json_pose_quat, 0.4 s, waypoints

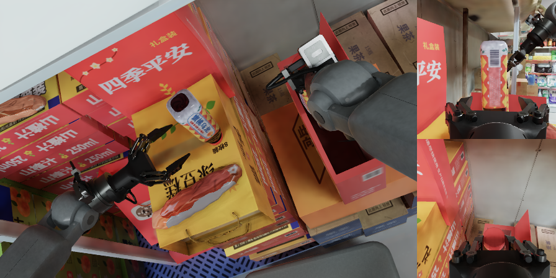R 543 -218 96, 67 16 -73, 26 -97 3, 38. L 479 82 86, 31 -95 0, -95 -31 0, 85. Camera 76 -224 890, 42 26 -87, -20 -91 -36
{"right": {"position": [0.543, -0.218, 0.096], "rotation": [0.035, -0.922, -0.126, -0.366], "gripper": 0.038}, "left": {"position": [0.479, 0.082, 0.086], "rotation": [0.412, 0.574, -0.416, 0.572], "gripper": 0.085}}

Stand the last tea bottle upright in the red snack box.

{"right": {"position": [0.538, -0.237, 0.087], "rotation": [0.025, -0.922, -0.095, -0.375], "gripper": 0.000}, "left": {"rotation": [0.412, 0.574, -0.414, 0.574], "gripper": 0.084}}
